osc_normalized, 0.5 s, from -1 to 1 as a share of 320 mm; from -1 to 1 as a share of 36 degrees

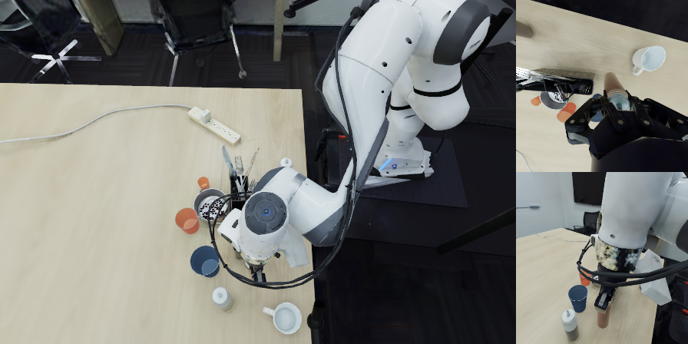R 420 476 202, 6 3 -100, -29 96 1, 41. Camera 390 642 982, 6 -49 -87, -99 -12 0

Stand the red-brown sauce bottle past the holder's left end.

[0.042, 0.060, -0.199, 0.000, 0.000, 0.000, 0.43]
